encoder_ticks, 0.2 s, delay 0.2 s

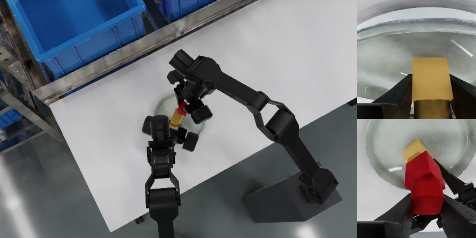R joints 21 138 114 -60 -21 110, 432 -17 136, -5 37 -93, -100 -4 4, 20. L joints -23 130 58 21 17 -159, 409 20 33, 43 -50 -75, 76 64 1, 26. Camera 105 174 1475, 21 -12 -97, -47 -88 0
2289,3619,3344,1363,1804,3305,20,1784,3529,2708,2282,2239,236,26

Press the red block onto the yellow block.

2299,3630,3354,1372,1806,3320,0,1782,3529,2710,2273,2234,237,0
